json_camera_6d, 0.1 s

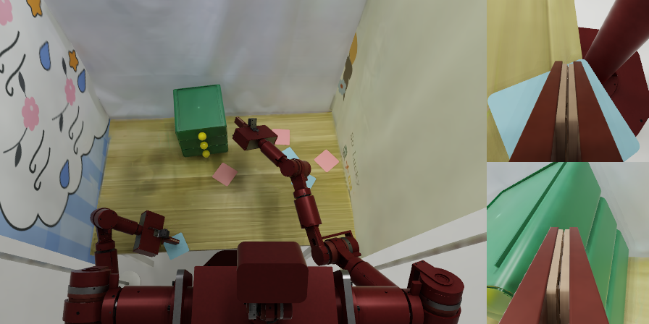R -19 -149 1251, -58 -60 55, 75 -15 64, 0. L -251 292 1248, 74 40 53, -4 82 -57, 0. Camera 1313, 1 -40 -92
{"right": {"position": [-0.019, -0.149, 1.251], "rotation": [0.297, -0.788, -0.540, 0.755, -0.153, 0.638], "gripper": 0.000}, "left": {"position": [-0.251, 0.292, 1.248], "rotation": [0.668, -0.399, -0.628, -0.039, 0.824, -0.566], "gripper": 0.000}}

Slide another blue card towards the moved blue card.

{"right": {"position": [-0.001, -0.137, 1.265], "rotation": [0.296, -0.782, -0.548, 0.774, -0.140, 0.618], "gripper": 0.000}, "left": {"position": [-0.251, 0.292, 1.248], "rotation": [0.668, -0.400, -0.627, -0.039, 0.823, -0.566], "gripper": 0.000}}
